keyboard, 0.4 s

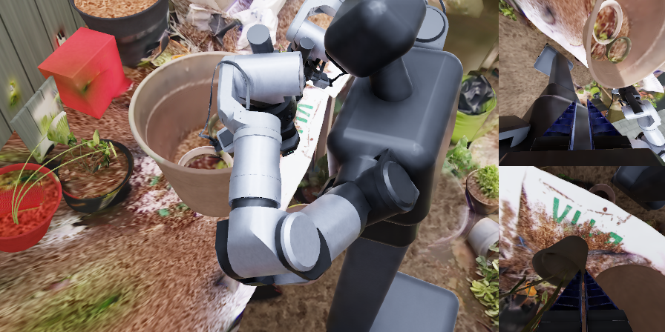R 79 1158 1076, -17 97 15, 12 17 -98, 7. L 62 851 700, 13 94 31, -37 -25 90, 23. Camera 1269, 0 80 60, 100 1 0

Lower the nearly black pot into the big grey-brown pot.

R> d1 r40 w1 x7 L> x1
